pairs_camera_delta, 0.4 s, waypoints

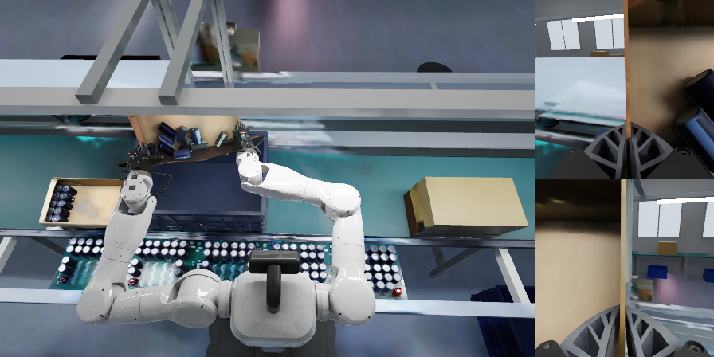R -112 -209 1135, -22 -81 55, 98 -19 10, 3. L -472 -129 1094, -22 -76 62, 98 -18 13, 3. Camera 1369, -2 -55 -84

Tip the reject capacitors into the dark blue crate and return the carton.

R: position x=-10 y=+0 z=-23 rotation rx=+15.3 ry=-0.4 rz=+4.3 grip=-3 | L: position x=-11 y=-20 z=-6 rotation rx=+15.2 ry=-0.6 rz=+4.7 grip=-3
